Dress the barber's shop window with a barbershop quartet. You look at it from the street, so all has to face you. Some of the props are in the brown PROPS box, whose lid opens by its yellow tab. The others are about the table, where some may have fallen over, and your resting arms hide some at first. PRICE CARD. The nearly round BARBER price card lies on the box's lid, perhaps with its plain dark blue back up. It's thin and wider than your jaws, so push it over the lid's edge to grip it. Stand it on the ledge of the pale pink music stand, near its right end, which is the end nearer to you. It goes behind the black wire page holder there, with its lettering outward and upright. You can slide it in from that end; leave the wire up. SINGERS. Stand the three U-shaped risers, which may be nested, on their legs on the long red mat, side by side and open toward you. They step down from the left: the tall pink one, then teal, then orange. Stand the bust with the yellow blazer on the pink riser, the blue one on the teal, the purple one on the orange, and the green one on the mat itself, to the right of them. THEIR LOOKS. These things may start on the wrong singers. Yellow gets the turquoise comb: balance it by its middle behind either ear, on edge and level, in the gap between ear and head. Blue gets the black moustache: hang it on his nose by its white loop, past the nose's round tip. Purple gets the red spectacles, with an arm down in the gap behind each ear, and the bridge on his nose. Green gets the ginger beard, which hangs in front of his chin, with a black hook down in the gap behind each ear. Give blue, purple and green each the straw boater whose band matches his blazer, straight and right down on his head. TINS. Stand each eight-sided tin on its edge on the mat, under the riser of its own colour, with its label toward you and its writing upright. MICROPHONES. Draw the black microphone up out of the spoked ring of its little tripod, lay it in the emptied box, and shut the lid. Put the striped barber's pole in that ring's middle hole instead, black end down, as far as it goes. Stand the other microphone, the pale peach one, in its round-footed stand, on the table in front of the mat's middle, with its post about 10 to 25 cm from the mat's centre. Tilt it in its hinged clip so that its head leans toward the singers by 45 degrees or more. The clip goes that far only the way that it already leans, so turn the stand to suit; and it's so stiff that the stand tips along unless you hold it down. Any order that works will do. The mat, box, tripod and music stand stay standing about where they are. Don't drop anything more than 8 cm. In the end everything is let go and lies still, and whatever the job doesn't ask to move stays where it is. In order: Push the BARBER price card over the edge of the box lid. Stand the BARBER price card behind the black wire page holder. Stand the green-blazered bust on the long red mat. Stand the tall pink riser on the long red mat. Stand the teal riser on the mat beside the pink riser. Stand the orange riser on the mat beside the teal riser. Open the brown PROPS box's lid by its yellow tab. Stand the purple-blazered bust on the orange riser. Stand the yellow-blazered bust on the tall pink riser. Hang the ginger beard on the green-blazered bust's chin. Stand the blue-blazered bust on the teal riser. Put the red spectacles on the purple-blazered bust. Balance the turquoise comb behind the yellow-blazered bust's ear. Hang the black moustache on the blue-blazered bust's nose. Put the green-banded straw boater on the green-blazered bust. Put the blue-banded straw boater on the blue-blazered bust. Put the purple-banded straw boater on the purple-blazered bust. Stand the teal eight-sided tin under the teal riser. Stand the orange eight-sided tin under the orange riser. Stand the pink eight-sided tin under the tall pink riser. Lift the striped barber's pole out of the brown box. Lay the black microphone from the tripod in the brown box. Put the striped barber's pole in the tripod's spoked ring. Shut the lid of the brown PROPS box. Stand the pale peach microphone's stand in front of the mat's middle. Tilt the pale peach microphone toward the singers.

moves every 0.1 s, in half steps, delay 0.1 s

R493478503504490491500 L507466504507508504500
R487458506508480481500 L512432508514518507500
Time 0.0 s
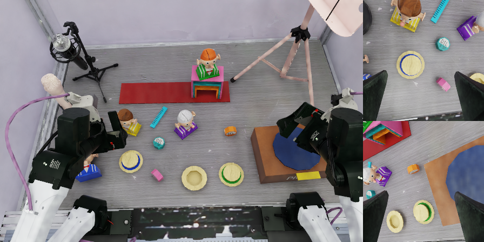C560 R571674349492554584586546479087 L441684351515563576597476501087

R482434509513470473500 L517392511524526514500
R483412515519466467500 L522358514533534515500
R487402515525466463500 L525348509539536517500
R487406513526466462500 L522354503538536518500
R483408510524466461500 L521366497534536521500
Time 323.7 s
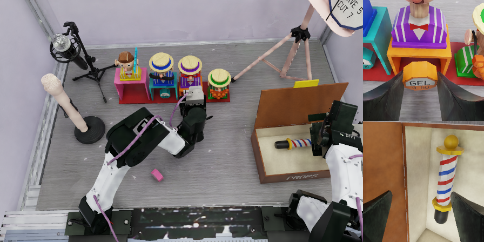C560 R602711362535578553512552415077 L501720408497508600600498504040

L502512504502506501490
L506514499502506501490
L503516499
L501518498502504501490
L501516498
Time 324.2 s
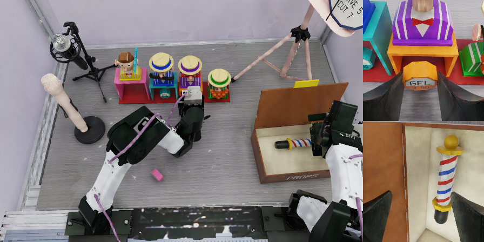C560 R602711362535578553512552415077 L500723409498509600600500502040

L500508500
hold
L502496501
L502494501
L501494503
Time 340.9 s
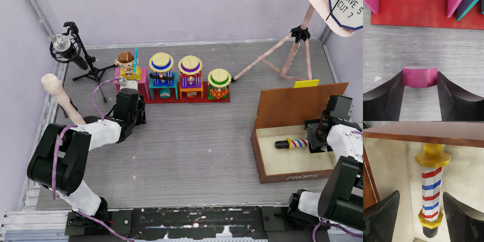C560 R602724363526590535508534406057 L449725396497563578600499504040

L498486513507494497490
L498494506
hold
hold
hold
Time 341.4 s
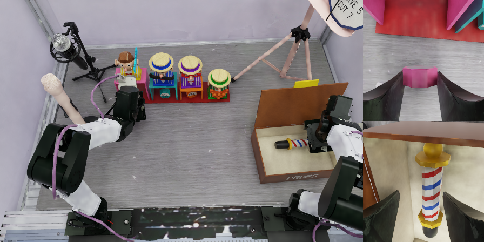C560 R602724363526590535508534406057 L448723397496560580600498507040

hold
R496514495495500504500 L499516497496500502490
R496522492492500504500 L499526494493500503490
R494524491489500505500 L499528494492500502490
R494528491489500505500 L499524494493500503490
R494524491489500505500 L499518494494500501490
R494524491491500503500 L499516494
R496520492492500504500 L501512496496500502490
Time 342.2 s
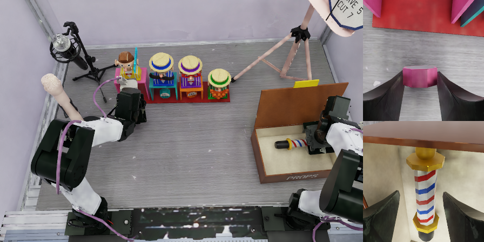C560 R602728362524592531507530405057 L448728397495563577600499507040

R497514493 L499514494496500502490
R498510496 L499516494494500501490
R497506498 L499518494493502503490
R497506498 L499514494
R497506498 L501508496
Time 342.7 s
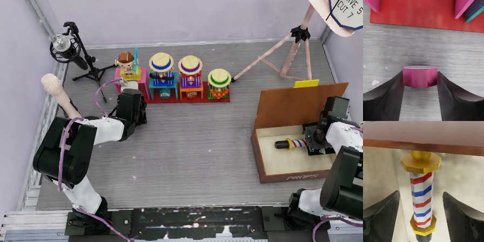C560 R602729361524593529507528404057 L448731396494565575600501508040

R497506498 L499504497
R497504498 L499502497
L499502497
L501502496
L502502497
L501502496
L502502497
L501502496
L502502497
L501502496
L501502496
hold
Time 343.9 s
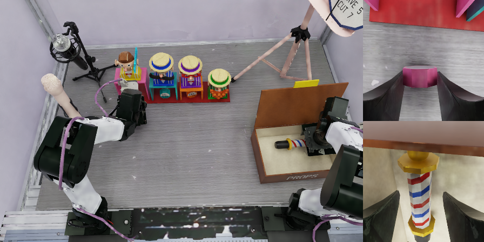C560 R601730361523593528507527404057 L448731396494566575600501508040

hold
hold
hold
hold
hold
R500500500500500500460 L500500500501500498526
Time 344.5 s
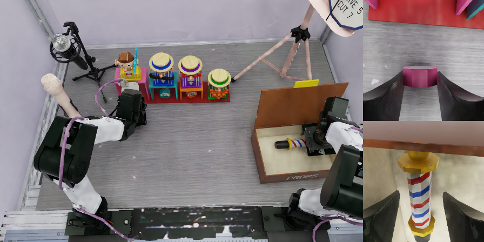C560 R601730361523593528507527404057 L448731395494566575600501507040

R500500500500500500460 L500500500501498498527
R500500500500500500460 L500500500501498498526
R500500500501500498474
R500498500501500498474
R500500500500500500474
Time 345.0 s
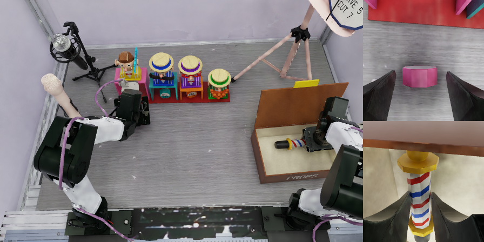C560 R601730361523593528507527404027 L448731395494566575600501507065

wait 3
R502484501504500498490 L502470511514500500500
R502470504507500497490 L507440522528500497500
R502468504507500497490 L506436523530500498500
R504446508512500496490 L502444516526498501500
R506428513513500494490 L499466504518500502500
R506404516519500493490 L498488499523500506500
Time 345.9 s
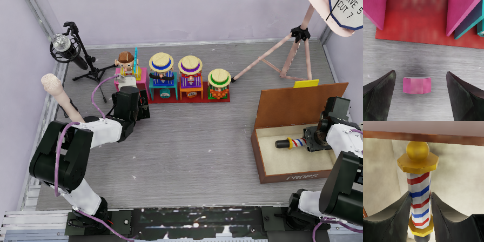C560 R601726360524592531507530405027 L448722400495555583600497508065

R509384523522500493490 L500498500533500508500
R510404521519500493490 L502496504532500507500
R489412509513494494490 L502480508536498507500
R467422495511488495490 L499470509538496504500
R460420488509486494490 L494470501537496506500
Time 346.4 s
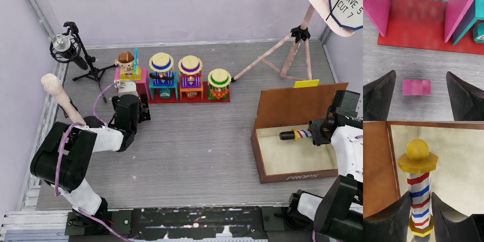C560 R600712361526588539510538408027 L449721400494541591600496508065

R445418485513480492490 L497482501533496505500
R438424480511476491490 L499488504530498506500
R431438473507474490490 L503492507529498507500
R429444469504472491490 L500496500527498506500
R431446470504474491490 L498492496527498506500
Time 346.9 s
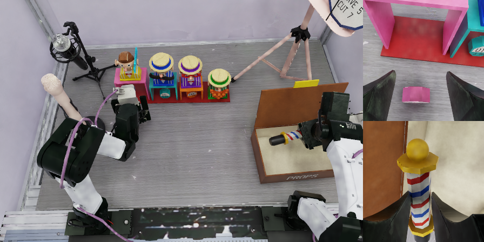C560 R588703357521585548527542413027 L448719400492526596599496509065

R440450474504476491490 L496488492526498505500
R437452475506476492490 L494490487524498504500
R437454475506474492490 L495494482521498504500
R449458483504478493490 L498500482517500504500
R450458488506478494490 L495530482498500506500
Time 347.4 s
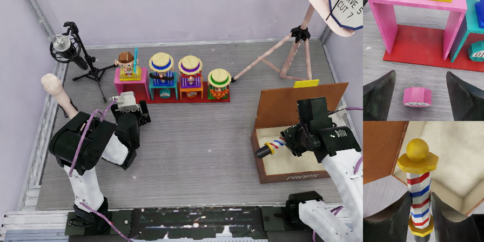C560 R572698350512585551549540422027 L448719399491514599599495510065

R451460491506478494490 L494558484482502509500
R456462494507480493490 L493566486474502509500
R445464497508472496490 L494568484474502509500
R442464500508470496490 L497562483477504509500
R428468503508462496490 L499548487484502506500
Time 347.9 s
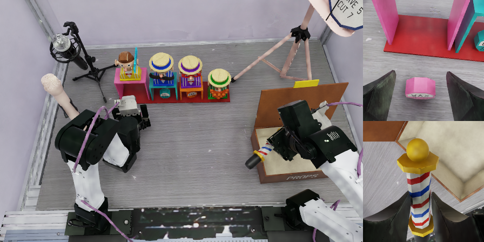C560 R560695346501585553566539436027 L447725397491519598600499510065

R422472505508458496490 L499536490488502504500
R422476513507458497490 L500528493491502503500
R420476519510456499490 L500524493491502503500
R413476526512452503490 L500524493491502503500
R405480527513448506490 L500524493491502503500
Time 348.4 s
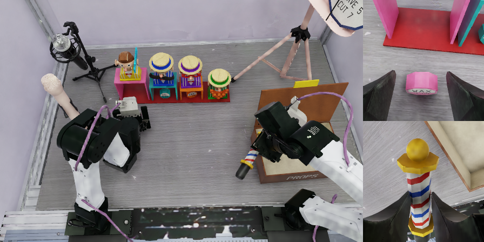C560 R547698344492587548583532454027 L447727397490521597600500510065

R398482530513444509490 L502520494493502503500
R394486532512444511490 L501516496494502501500
R389488536512442511490 L502508497
R388490538511442512490
R383494542513440513490
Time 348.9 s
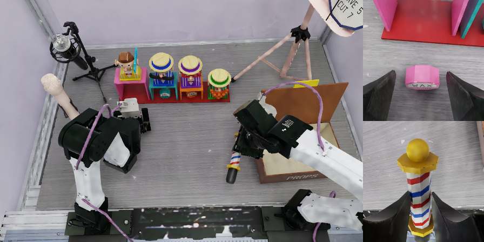C560 R533703346480589541594530481027 L447730396491524597600501509065

R382498544513440513490
R403488536513454513490
R402488538514456514490
R399490539514456514490
R408488537513460513490
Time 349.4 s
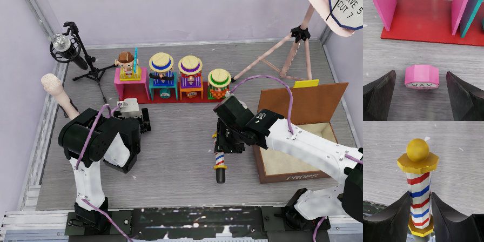C560 R522709349471590533595530504027 L447730396491524597600501509065

R402500538511458512490
R401504537511456512490
R403502536510460514490
R406506533508462513490
R418504529508468513490
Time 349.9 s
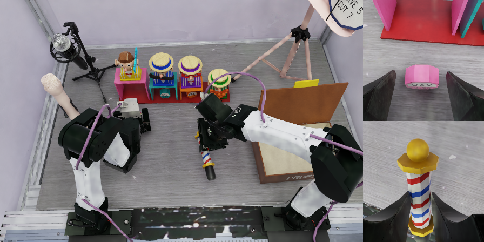C560 R509717354465590525592529525026 L447730396491524597600501509065

R424502526509472511490
R431498524508476510490
R439492522507480512490
R451490520507484512490
R460490517505488511490
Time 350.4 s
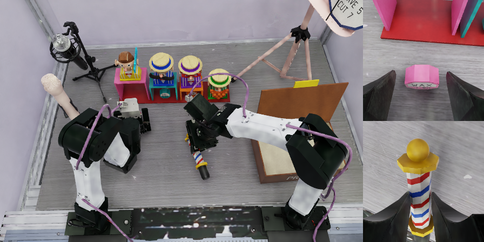C560 R503722355464591520590528534027 L447730396491524597600501509065

R467492514504492508490
R467494514503494507490
R468496515503494507490
R468494515503494507490
R469490513504494508490
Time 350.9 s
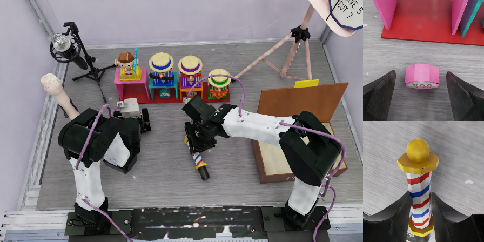C560 R503725355465592518590527535027 L447730396491524597600501509065

R467484514505494511490
R466480515507494512490
R466478515507494512490
R467478514505494511490
R468480515505494511490
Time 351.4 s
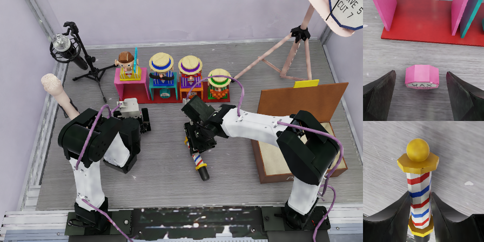C560 R502726355465592517589527536027 L447730396491524597600501509065

R471480512505496511490
R480486508504496508490
R489494502
R496498502
R499498502
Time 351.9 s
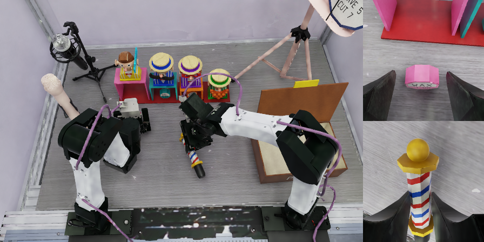C560 R499724357461590518587530538027 L447730396491524597600501509065

hold
hold
hold
L499500502500500500460
L499500502500500500460
L500500500500500500460
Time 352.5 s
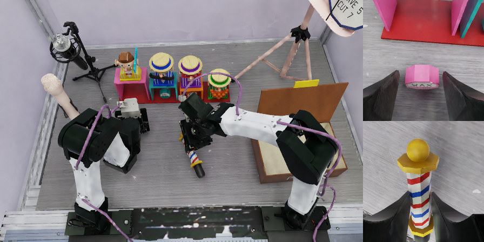C560 R498723357461590518587530539027 L447730396491524597600501509040

L500500500500500500461
L500500500500500500461
L500500500500500500461
R504516498496500495490
R506532494493500493490
R507540493491500492490 L502478516507502497490
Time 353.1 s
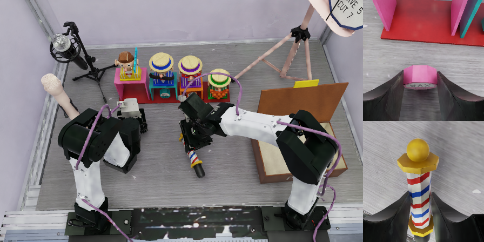C560 R498724357461590518587530539027 L447730396491524597600501509040

R508542491492500490490 L504454529513504494490
R507534493493500493490 L504448534515504496490
R507530493493500493490 L503446536514502497490
R506522494494500494490 L505476554508508503490
R505514496 L504502573500512507490
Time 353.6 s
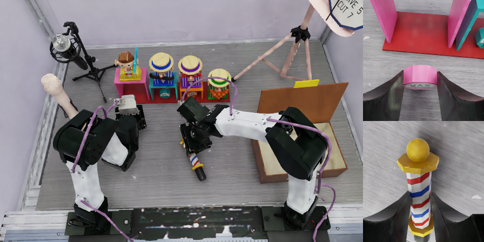C560 R499730356465593514589527537027 L447724399493519598600497508040

R505508496 L497508587499514512490
R505508496 L495516586497514512490
R505508496 L499520555495512511490
R505506496 L502522544493510510490
R505506496 L503526536492508509490
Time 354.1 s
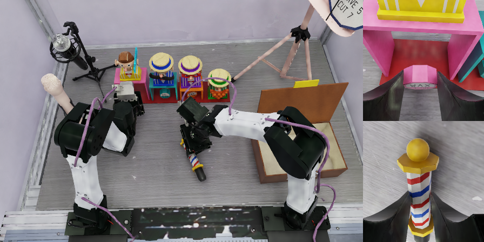C560 R499731356466593514589527537027 L446721412497515599600498503040

R505506496 L500530543492506509490
R505506496 L495528547494506508490
R505506496 L495528535494504508490
R505506496 L495528533493506507490
R505506496 L497524529493506507490
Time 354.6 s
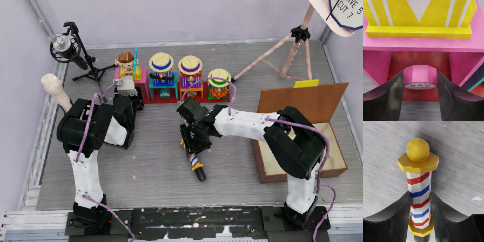C560 R499731356466593513589527537027 L445723418499515599600499501040

R505506496 L498520532494506508490
R505506496 L497522529496504507490
R505506496 L501528517494502506490
R505506496 L502534508492500504490
R505506496 L501534503492498504490
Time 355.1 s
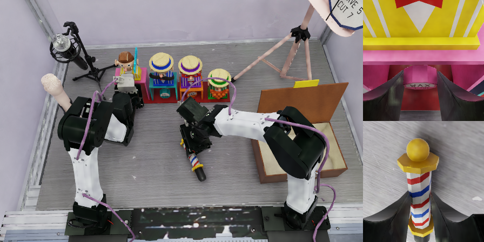C560 R499731356466593513589527537027 L445724421501516599600499499040

R505506496 L502530501493498503490
R505506496 L502528501493498503490
R505506496 L501524503493498503490
R505506496 L498524503495498504490
R505506496 L498522503495498504490
R505506496 L498522503495498504490
R505506496 L498522503495498504490
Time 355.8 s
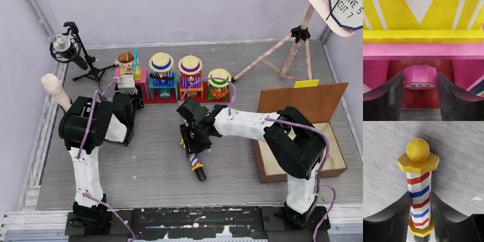C560 R499731356466593513589527537027 L445726421501517599600500499040

R505506496 L497520505
R505506496 L498510506
R505506496 L500500507
R505506496 L499498504
R505506496
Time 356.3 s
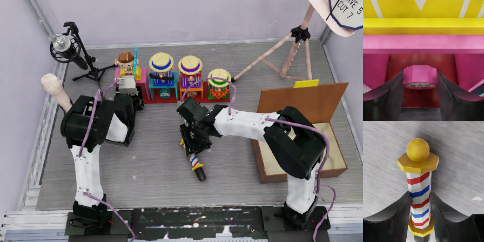C560 R499731356466593513589527537027 L445728421500519598600500500040

R505506496
R505506496
R505506496
R505506496
R504504498498500499526 L500500500501500498531
R501502498500500500526 L500498500501500498531
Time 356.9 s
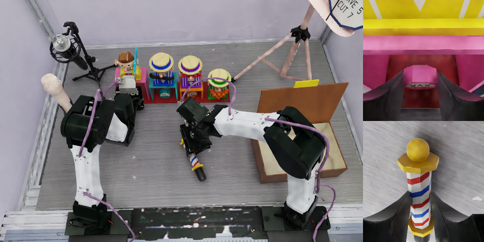C560 R499731356466593513589527537027 L445728421500519598600501500040

R500500500500500500525 L500498500501500498529
R499492502
R494466506507500507500 L506484473501502498500
R492446509511500512500 L510472446501506498500
R488426511515500517500 L513460420500508500500
